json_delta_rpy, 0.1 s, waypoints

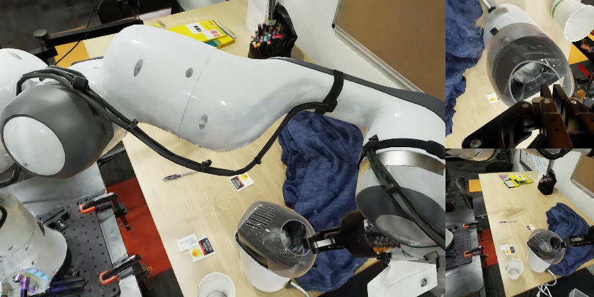R 529 -332 304, -25 42 -87, -94 9 32, 9. Camera 261 -475 904, 30 55 -78, 88 -47 0

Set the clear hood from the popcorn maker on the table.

{"arm": {"position": {"x": 15.7, "y": 9.3, "z": -3.9}, "rotation": {"roll": 3.7, "pitch": -0.7, "yaw": -0.9}}}
